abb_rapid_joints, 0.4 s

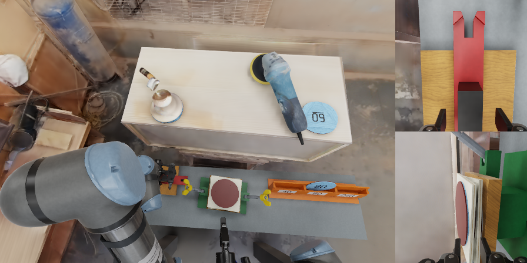R joints 34 -141 -139 -60 31 -107, 209 6 812, 98 7 -18, -18 -1 -98, 26. L joints -72 -128 -142 0 90 -252, 385 310 746, 0 -1 -100, -100 0 0, 60. Camera 252 84 1770, 35 5 -94, 6 -100 -3
T_ROB_R: MoveAbsJ [34.0,-140.8,-139.3,-60.4,31.5,-107.0], vmax, fine, tool0;
T_ROB_R: g_MoveTo 25.9;
T_ROB_L: MoveAbsJ [-72.3,-128.4,-142.0,0.3,89.8,-252.5], vmax, fine, tool0;
T_ROB_L: g_MoveTo 59.7;

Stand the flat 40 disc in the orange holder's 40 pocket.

T_ROB_R: g_MoveTo 26.1;
T_ROB_L: MoveAbsJ [-72.3,-124.5,-142.6,-3.0,89.8,-252.5], vmax, fine, tool0;
T_ROB_L: g_MoveTo 11.5;
